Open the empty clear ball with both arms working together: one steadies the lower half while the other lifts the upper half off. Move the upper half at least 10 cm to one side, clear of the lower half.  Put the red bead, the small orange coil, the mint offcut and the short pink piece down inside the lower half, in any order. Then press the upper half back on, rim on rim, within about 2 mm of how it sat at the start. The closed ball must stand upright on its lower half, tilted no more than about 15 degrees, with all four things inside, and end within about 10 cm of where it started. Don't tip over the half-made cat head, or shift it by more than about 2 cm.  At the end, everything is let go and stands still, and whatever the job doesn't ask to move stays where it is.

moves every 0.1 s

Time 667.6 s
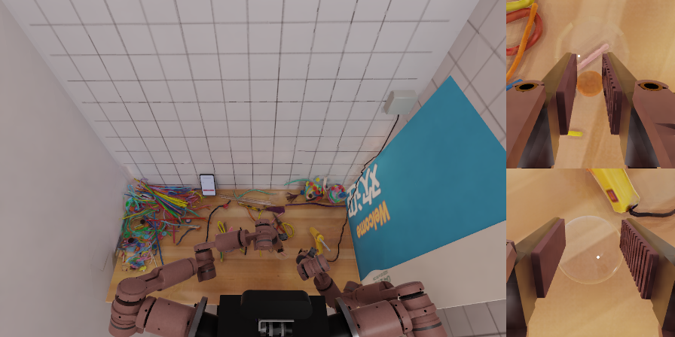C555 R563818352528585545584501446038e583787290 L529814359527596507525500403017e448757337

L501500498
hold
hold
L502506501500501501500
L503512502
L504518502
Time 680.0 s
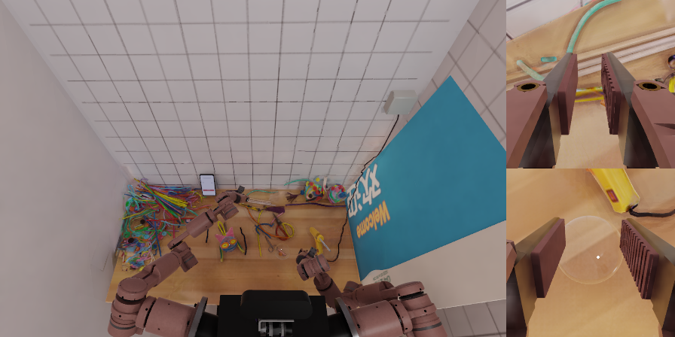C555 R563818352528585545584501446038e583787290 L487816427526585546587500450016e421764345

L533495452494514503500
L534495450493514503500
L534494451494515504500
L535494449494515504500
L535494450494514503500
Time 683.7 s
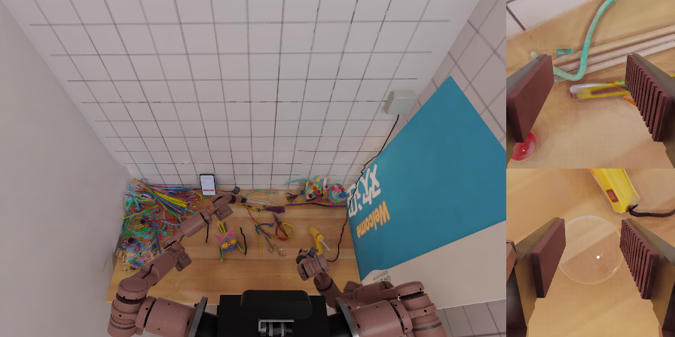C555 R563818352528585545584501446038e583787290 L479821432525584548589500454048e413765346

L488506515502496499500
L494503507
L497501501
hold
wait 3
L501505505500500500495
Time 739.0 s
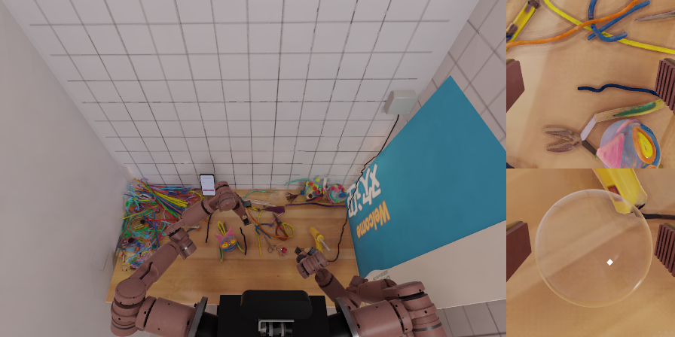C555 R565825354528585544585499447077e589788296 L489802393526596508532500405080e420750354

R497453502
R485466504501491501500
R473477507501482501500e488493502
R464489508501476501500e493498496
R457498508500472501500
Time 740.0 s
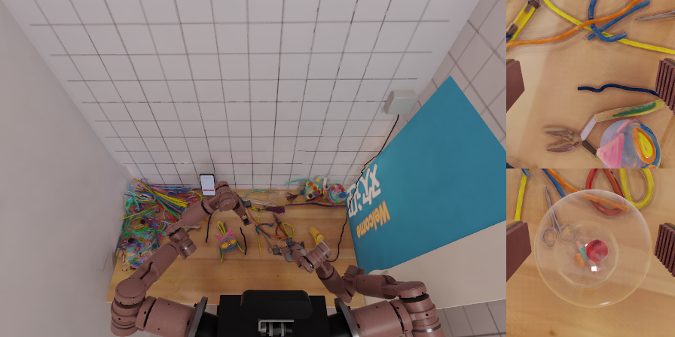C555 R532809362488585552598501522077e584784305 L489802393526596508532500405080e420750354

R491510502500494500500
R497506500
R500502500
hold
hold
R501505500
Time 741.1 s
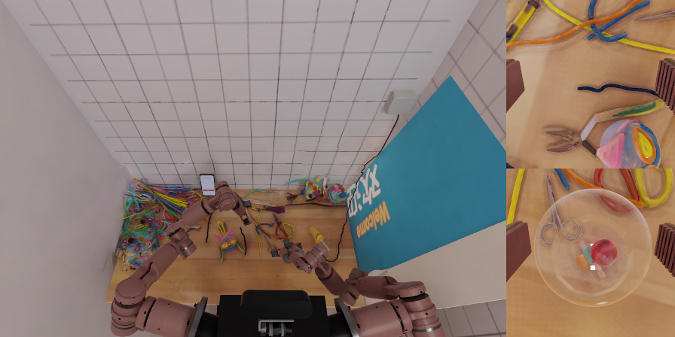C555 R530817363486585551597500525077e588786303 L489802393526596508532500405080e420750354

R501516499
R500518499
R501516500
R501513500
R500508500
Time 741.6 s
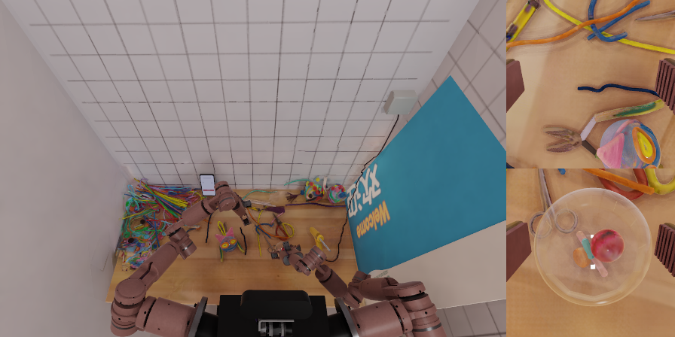C555 R530826363487585551597500525077e592788300 L489802393526596508532500405080e420750354

R500503499
hold
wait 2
R500500501
R500501501
R500502500
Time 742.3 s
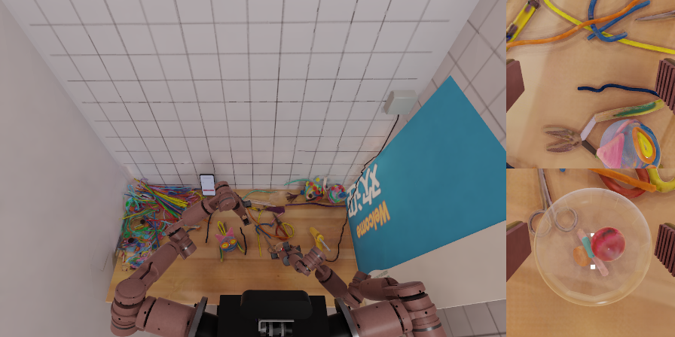C555 R530826363487585551597500525077e592789300 L489802393526596508532500405080e420750354

R500502500
R500503500
R500503500
hold
R500500500
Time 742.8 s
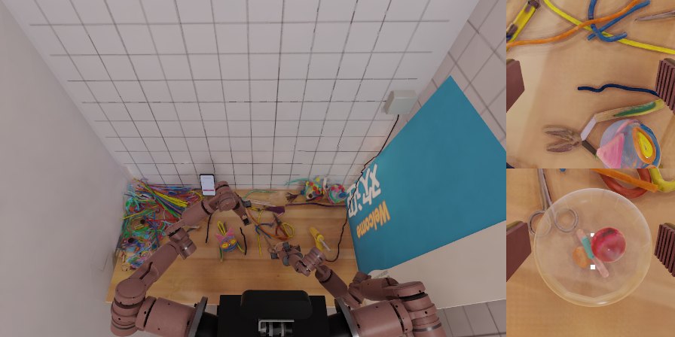C555 R530827363486584552597500525077e593789300 L489802393526596508532500405080e420750354

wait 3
R500501500
hold
R500502500
R500502500
R500502500
R500502500
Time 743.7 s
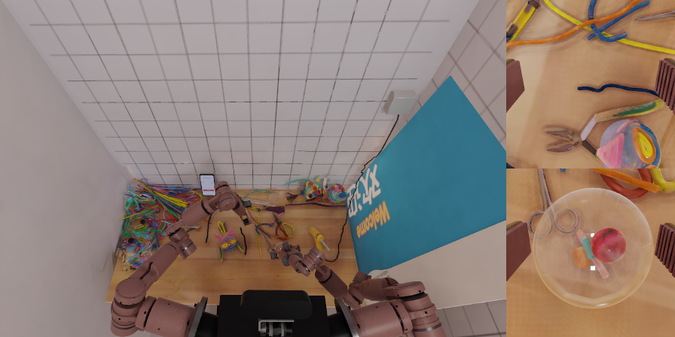C555 R530827363486584552597500526078e593789300 L489802393526596508532500405080e420750354

R501503499
R501503500
R500502500
R500502499
hold
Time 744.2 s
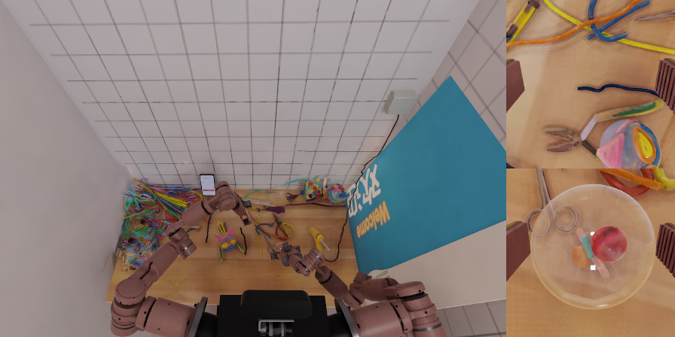C555 R530828363486584552597500525078e593789299 L489802393526596508532500405080e420750354

hold
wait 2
R500496500
R500492500
R499491501
R499490501
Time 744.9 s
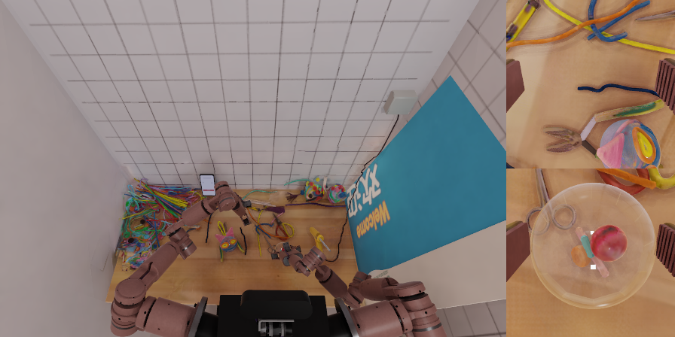C555 R531826363487585551597500525077e593789300 L489802393526596508532500405080e420750354

R500494500
R500498500
hold
hold
R500493502
R500487502
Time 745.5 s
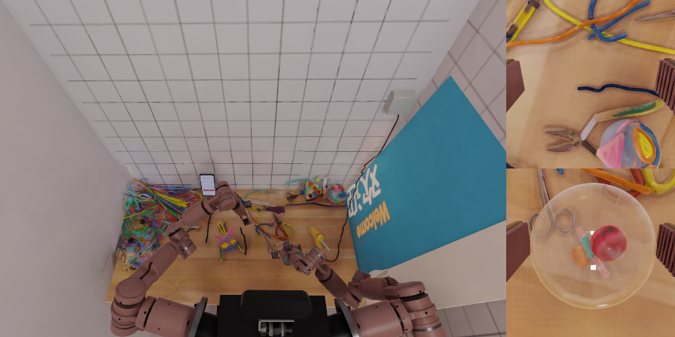C555 R531824363487585551597500525077e591788302 L489802393526596508532500405080e420750354

R499475510
R499466518500499500500
R497474532501497501500
R496485543501496501500
R497495551500496500500
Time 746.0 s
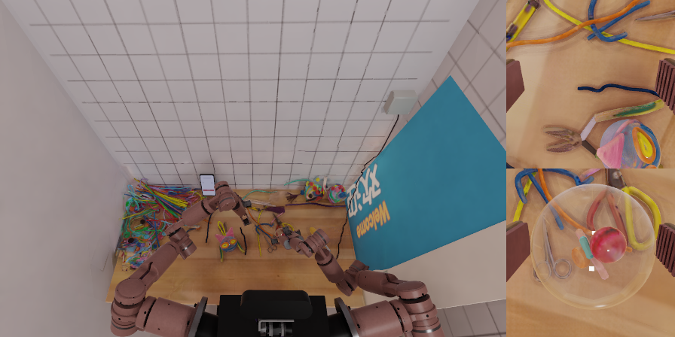C555 R530812378484585551595500530077e587782313 L489802393526596508532500405080e420750354

R496498558500496500500
R497499560500495500500
R497499561500495500500
R497499561500496500500e491475528
R497499559500495500500e489471527
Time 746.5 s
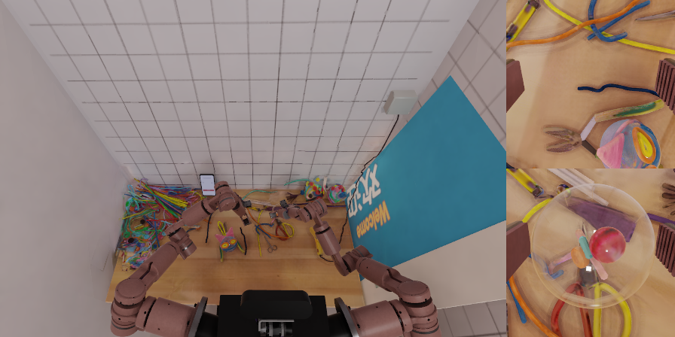C555 R528812408480585550592500538077e585772327 L489802393526596508532500405080e420750354

R496499556499495500500
R496498552499496500500
R497504544500497500500
R498509534500498500500
R499522521
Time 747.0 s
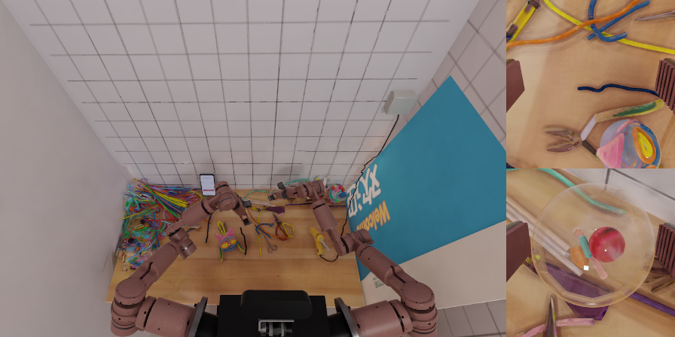C555 R526815435476585547589500545077e581754341 L489802393526596508532500405080e420750354

R499529511
R500527504
R500518501
R500513500
R500512500
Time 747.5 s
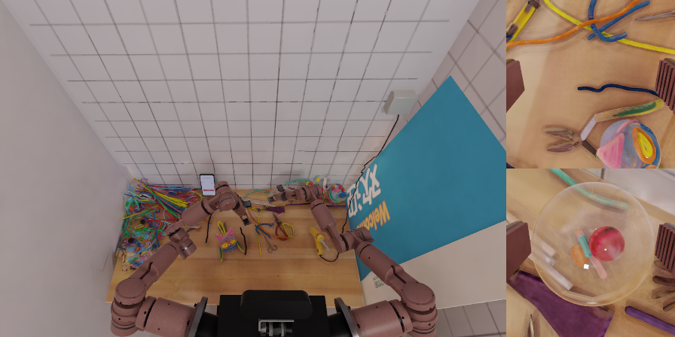C555 R527826437476585547589500545077e581750342 L489802393526596508532500405080e420750354

R500506500
hold
hold
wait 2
R500501500
hold
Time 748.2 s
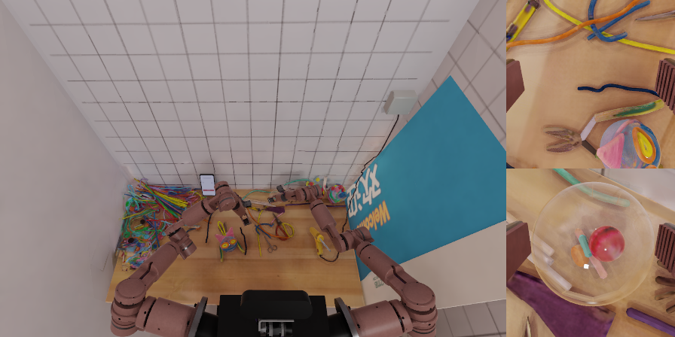C555 R527828437476585547589500545077e581750342 L489802393526596508532500405080e420750354

R500502500
R500503500
R500503499
R500502500
R500502500
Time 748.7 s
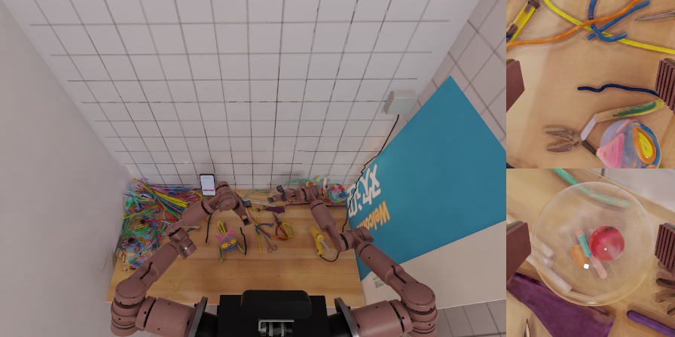C555 R526828437476585547589500545077e580750342 L489802393526596508532500405080e420750354

R500500500
hold
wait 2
R500500500500500500514
hold
hold
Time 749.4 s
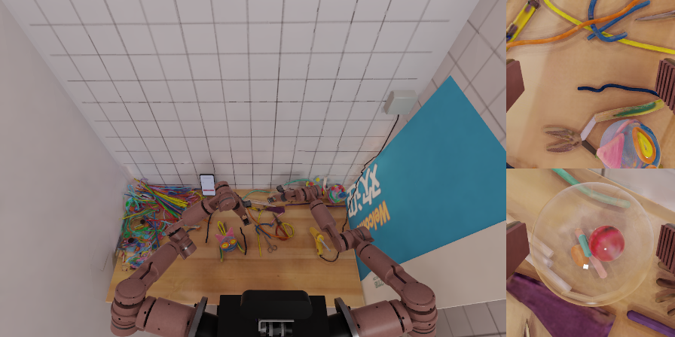C555 R526828437476585547589500545079e580750342 L489802393526596508532500405080e420750354

hold
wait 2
R501494498
R502488496
R503482495
R504477493
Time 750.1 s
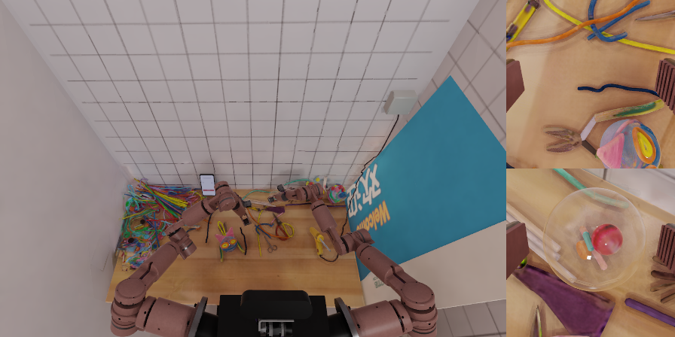C555 R527822435476585547589500545079e582754341 L489802393526596508532500405080e420750354

R505471491
R506468490
R506464490
R506460489
R505470492
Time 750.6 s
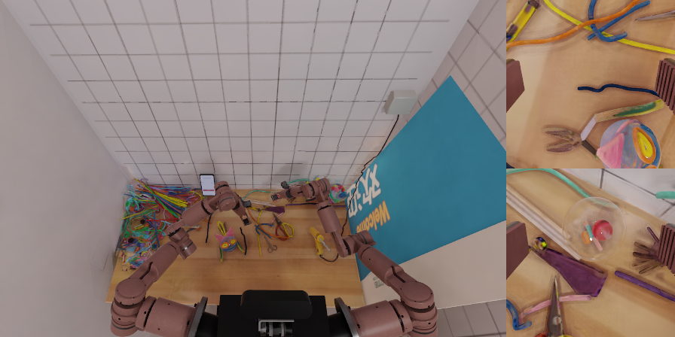C555 R530804429476585547589500545079e584757340 L489802393526596508532500405080e420750354

R503482495
R501492498
hold
hold
hold
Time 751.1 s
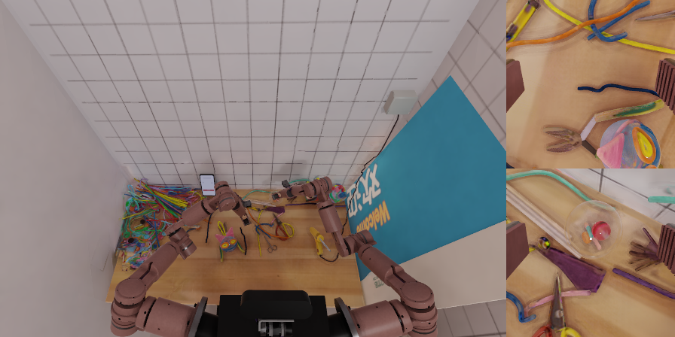C555 R531801428476585547589500546079e585757340 L489802393526596508532500405080e420750354

hold
hold
hold
hold
hold
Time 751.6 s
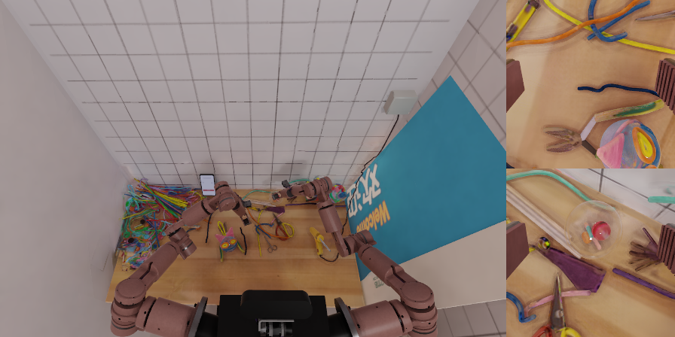C555 R531801428476585547589500545079e585757340 L489802393526596508532500405080e420750354

hold
hold
hold
hold
hold
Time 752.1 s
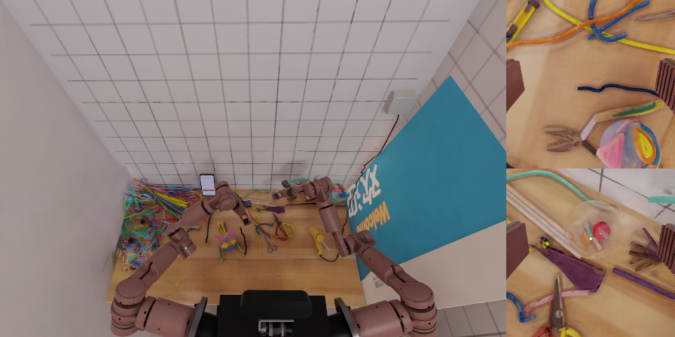C555 R531801428476585547589500545079e585757340 L489802393526596508532500405080e420750354

done
